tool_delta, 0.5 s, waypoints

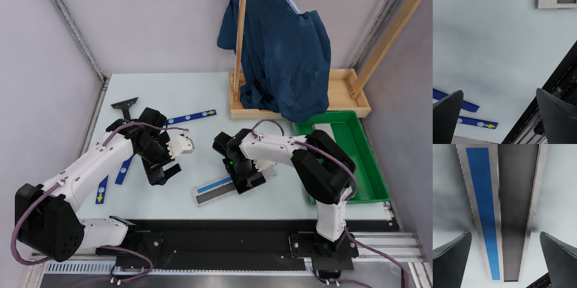R 55 838 343, 15 99 4, 38 -2 -92, 88. L -197 732 340, 26 96 10, 39 0 -92, 88. Camera 858, -2 86 51, 100 2 0

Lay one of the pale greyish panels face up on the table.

R502494475508497500501 L500500500500500500500
